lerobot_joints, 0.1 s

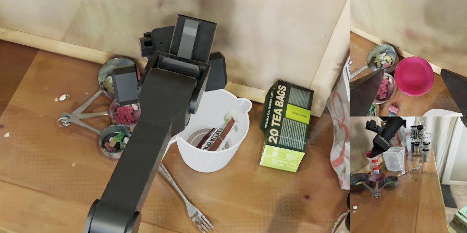R joints 46 122 115 -43 -22 -21, 344 444 122, 15 70 -70, 97 -24 -3, 86. Camera 154 0 777, 22 46 -86, 90 -44 -1
{"j1.pos": 45.6, "j2.pos": 121.9, "j3.pos": 115.1, "j4.pos": -42.6, "j5.pos": -22.1, "j6.pos": -21.5, "grip.pos": 100}

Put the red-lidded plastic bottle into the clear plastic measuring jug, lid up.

{"j1.pos": 45.9, "j2.pos": 123.3, "j3.pos": 116.0, "j4.pos": -42.0, "j5.pos": -21.9, "j6.pos": -21.2, "grip.pos": 53}
